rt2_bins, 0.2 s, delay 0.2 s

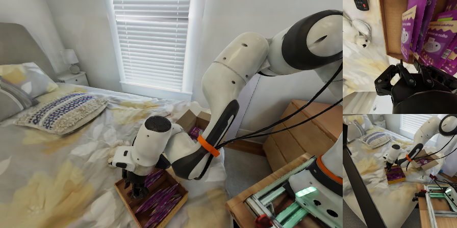R 299 648 94, 7 34 -94, -92 -34 -19, 43. Camera 26 615 624, 74 -36 -56, -42 -91 4

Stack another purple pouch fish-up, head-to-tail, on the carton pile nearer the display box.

0 136 131 130 128 128 128 137
